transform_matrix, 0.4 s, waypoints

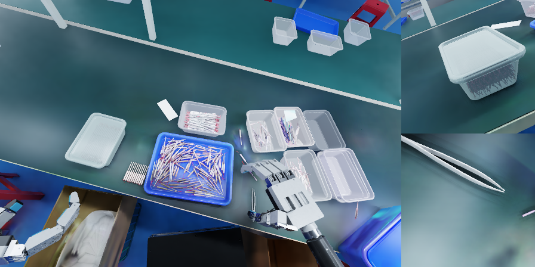R 355 -185 55, -10 15 -98, -92 35 14, 115, tips -102 -41 148, -147 -178 139, -118 -195 137, -89 -212 135. L 391 472 107, 94 -1 -35, -1 -100 1, 107, tips -104 45 145, -136 173 142, -106 187 141, -75 199 139. Camera 348 62 631, 41 -12 -90, -9 -99 10
right matrix: -0.370 -0.924 -0.097 0.355 -0.923 0.354 0.151 -0.185 -0.105 0.145 -0.984 0.055; gripper: 0.115; thumb: -0.102 -0.041 0.148; index: -0.147 -0.178 0.139; middle: -0.118 -0.195 0.137; ring: -0.089 -0.212 0.135
left matrix: 0.353 -0.012 0.936 0.391 0.004 -1.000 -0.015 0.472 0.936 0.009 -0.353 0.107; gripper: 0.107; thumb: -0.104 0.045 0.145; index: -0.136 0.173 0.142; middle: -0.106 0.187 0.141; ring: -0.075 0.199 0.139

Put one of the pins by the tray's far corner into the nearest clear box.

right matrix: -0.367 -0.925 -0.100 0.371 -0.923 0.349 0.159 -0.175 -0.112 0.151 -0.982 0.035; gripper: 0.116
left matrix: 0.353 -0.013 0.936 0.391 0.005 -1.000 -0.015 0.472 0.936 0.010 -0.353 0.106; gripper: 0.109; thumb: -0.103 0.046 0.145
